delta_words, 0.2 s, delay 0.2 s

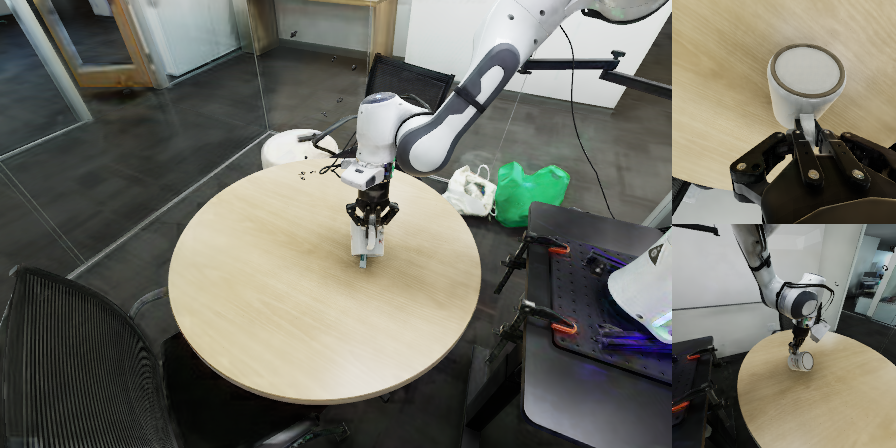R 83 619 606, 0 99 -14, 100 0 3, 18. Camera 741, -1 70 72, 100 1 0

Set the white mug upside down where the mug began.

R left 3 up 19 away 15 tipaway 17 close 18
